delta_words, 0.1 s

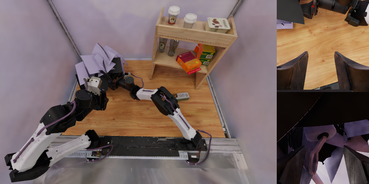R -230 691 519, -86 -4 51, -21 94 -26, 68. L -194 561 297, 25 52 82, 96 -1 -28, 47. Camera 855, -1 86 51, 100 1 0

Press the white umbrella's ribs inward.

R right 10 up 76 near 9 tipaway 8 tipleft 8 open 1 L right 0 tipaway 0 open 1
